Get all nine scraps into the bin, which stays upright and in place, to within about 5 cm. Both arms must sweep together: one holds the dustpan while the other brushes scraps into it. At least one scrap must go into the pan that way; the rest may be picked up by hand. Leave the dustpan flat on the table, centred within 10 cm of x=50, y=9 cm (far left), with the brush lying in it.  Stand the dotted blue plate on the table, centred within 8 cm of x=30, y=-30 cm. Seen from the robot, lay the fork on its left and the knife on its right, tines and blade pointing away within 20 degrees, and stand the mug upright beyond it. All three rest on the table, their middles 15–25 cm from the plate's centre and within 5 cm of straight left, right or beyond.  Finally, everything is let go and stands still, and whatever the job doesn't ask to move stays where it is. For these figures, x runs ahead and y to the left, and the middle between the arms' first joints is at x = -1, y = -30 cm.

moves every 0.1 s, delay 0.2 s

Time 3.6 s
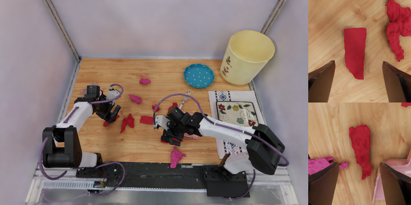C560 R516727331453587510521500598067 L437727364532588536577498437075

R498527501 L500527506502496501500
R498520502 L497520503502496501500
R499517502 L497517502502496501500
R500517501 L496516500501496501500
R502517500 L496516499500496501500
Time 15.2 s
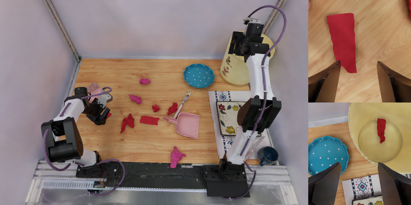C560 R601670425517556581598499479061 L424730359533591527573493432058

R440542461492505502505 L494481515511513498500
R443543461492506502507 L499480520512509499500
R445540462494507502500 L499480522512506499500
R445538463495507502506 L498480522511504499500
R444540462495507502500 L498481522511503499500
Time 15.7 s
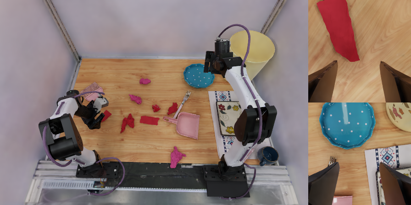C560 R570689406512571569599498484068 L419730355539590520560491421068

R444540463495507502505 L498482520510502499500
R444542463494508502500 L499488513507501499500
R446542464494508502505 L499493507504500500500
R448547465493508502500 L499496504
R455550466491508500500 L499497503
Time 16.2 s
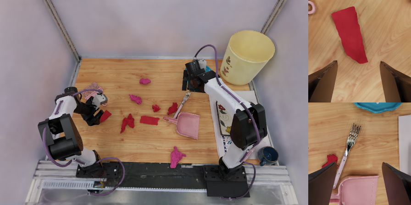C560 R548705391510579560599499485075 L419727359541588525558496418068

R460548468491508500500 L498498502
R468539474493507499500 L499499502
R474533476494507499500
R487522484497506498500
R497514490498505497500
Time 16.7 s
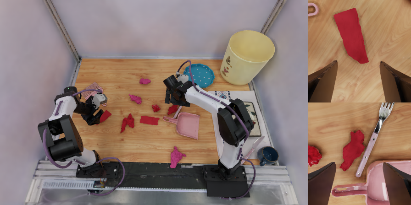C560 R526722378508586550598502482078 L419726360541587527557498418068

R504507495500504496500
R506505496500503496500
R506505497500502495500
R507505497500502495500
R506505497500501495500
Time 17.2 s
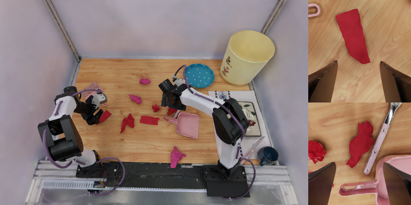C560 R522726376508587548598503479078 L419725361541587527557499418068

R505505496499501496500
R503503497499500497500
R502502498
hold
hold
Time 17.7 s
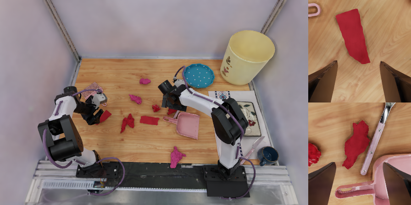C560 R523727375512587547597499477078 L419725361541587527558498418068

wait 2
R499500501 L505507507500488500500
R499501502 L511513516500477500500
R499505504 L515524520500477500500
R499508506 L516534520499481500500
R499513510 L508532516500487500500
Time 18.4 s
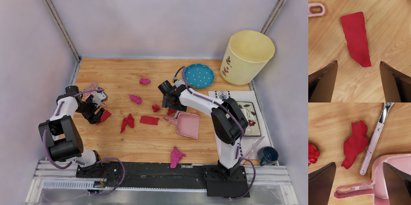C560 R524727375513587547597498477078 L420727363538587531565499424068

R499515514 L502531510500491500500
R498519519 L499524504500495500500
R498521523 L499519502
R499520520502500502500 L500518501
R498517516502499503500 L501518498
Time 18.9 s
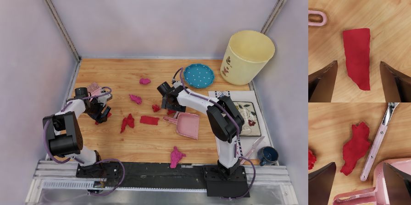C560 R523733376514588546597496477078 L423735367533587536575499434068

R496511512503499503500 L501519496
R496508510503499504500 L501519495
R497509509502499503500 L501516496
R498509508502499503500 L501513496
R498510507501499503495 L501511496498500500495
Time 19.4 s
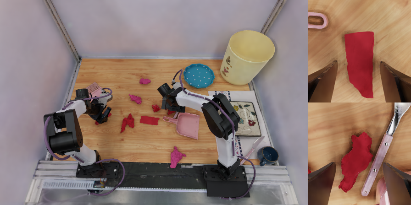C560 R524739379514588546597496477078 L423738368533587537575500434068

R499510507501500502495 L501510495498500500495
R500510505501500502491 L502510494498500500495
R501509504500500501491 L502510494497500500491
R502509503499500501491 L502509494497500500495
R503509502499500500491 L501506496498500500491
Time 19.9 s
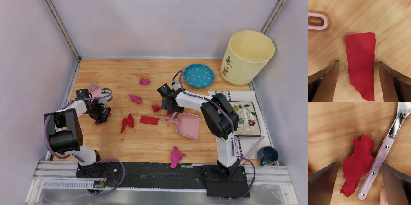C560 R523740380512587548597499478070 L423740368533587537575500434062

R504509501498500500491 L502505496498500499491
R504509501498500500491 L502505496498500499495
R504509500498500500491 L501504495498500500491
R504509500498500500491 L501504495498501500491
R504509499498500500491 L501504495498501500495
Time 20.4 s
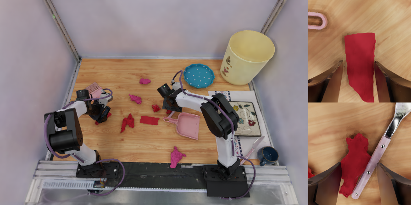C560 R522740381512586549597500478056 L423740368533587538576500435050

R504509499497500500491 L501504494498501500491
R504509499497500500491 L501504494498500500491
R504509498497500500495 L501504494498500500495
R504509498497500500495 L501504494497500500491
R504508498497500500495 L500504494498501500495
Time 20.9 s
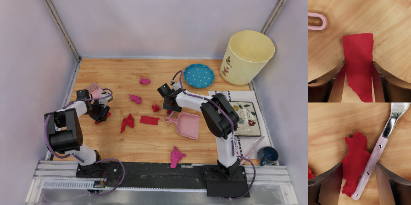C560 R522740381512586550598500478052 L423740369533587538576500435041

R504508498497500500506 L500504494498501500495
R504508498 L500504494498500500495
R504508498 L501504494497500500506
R504509498 L501504494
R504509498 L501504494
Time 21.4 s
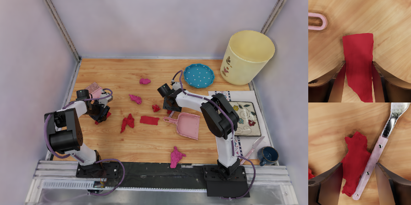C560 R522740381512586550598500478052 L423740369533587538576500435041

R504508498 L500504494
R504509498 L500504494
R504509498 L500504494
R504508498 L501504494
R504508498 L500504494
R504508498 L500504494
R504508498 L500504494
R504508498 L501504494
R504508498 L501504494
R504490497 L501488493
R505472497 L501471492
R512449500499500499500 L516452490497506500500
R518426505502499500500 L531433492499511501500
R529407518509498501506 L557430499503519501500
R536394530515497502506 L575439498503524501500
R544393537518496502500 L586455492500526501500
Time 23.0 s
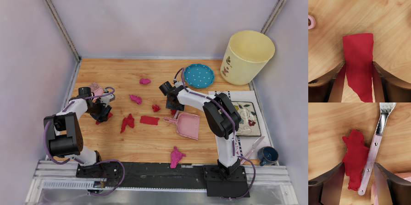C560 R526738380516588545597494477048 L427735365534589531573496432041

R549399538519495500506 L587464491498525501500
R551405536519494498506 L587467495499522501500
R550405535519493497500 L587469499500520501500
R548402536520493498506 L588473499501518501500
R547398537521492499500 L589475500502516501500
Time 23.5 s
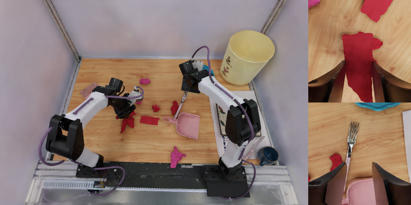C560 R547706394517579559597497476042 L464720362542590514537497407041

R547397535521492499506 L589480500502513500500
R546397532521491499506 L590483501502512500500
R547401532521491498500 L590487501502509500500
R548408533520491498506 L589488502502508500500
R555430536517493497506 L582489502502506499500
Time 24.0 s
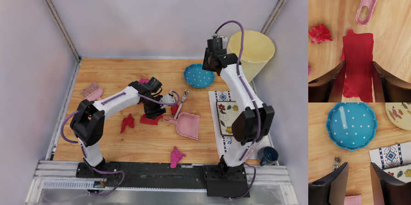C560 R569677409518565574597499477036 L500719359541591502511497401041

R561449539515495497500 L575490501502504499500
R566472538512497497506 L562495501502502499500
R567482539512499498500 L554500501501502499500
R562486538513500498506 L535512501
R557482539516500498506 L521521502
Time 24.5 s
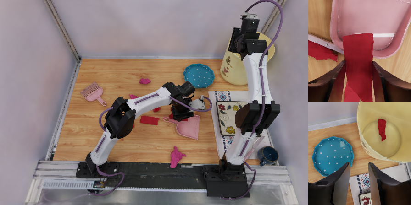C560 R598662422522555581597498474031 L533724357539592498500498400041

R548476536517500497500 L508520504
R541470534518499497506 L507515507503498496500
R532465529517499497506 L509504509504498495500
R525463525517498497500 L507499507503499496500
R512462517515497497506 L504495507502499497500
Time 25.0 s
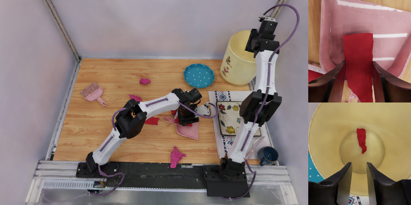C560 R623672433529553580594499467025 L538735356537593496499496400041

R502461511513496497500 L504494506502499497500
R496459508512496497506 L503493506502499498500
R494457508513496497506 L503493505
R494461506512496497500 L502493505
R493464505510496497506 L502493505
